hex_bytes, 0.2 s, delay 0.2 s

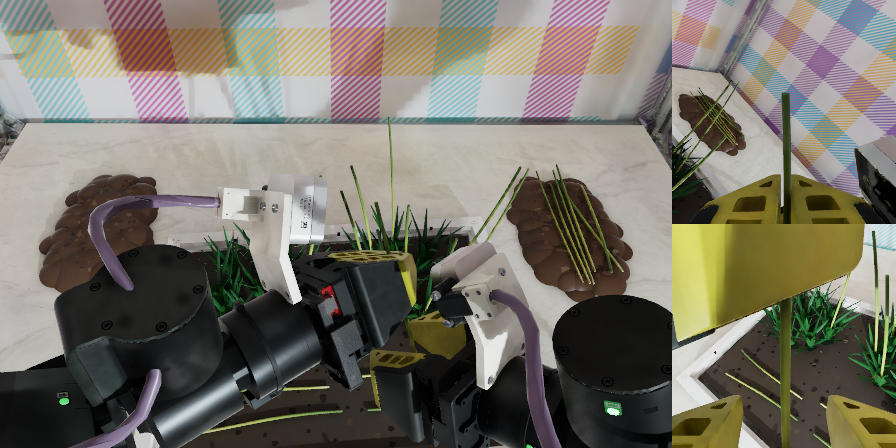R 51 374 216, -67 40 63, 72 15 67, 39. L 46 310 245, 81 3 58, 49 -57 -66, 4. Camera 585, 0 73 68, 100 0 0

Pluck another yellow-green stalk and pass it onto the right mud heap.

7F9804809808809806DC8800800800800800800FFD
